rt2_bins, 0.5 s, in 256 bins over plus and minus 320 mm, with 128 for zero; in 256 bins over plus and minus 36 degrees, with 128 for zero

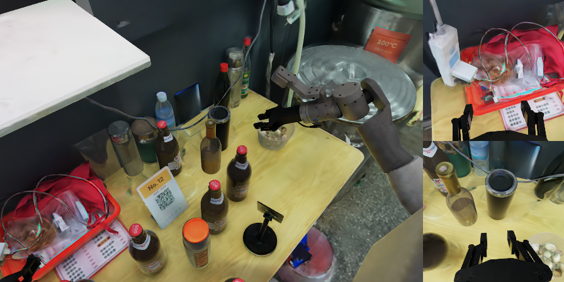R 456 -338 215, 75 24 -61, 32 -95 2, 31. L 565 341 209, 78 -21 -59, -25 -97 1, 72. Camera 168 163 798, 45 -46 -77, -72 -70 0

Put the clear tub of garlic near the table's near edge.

0 117 102 101 94 155 140 169 128 128 128 128 128 128 0
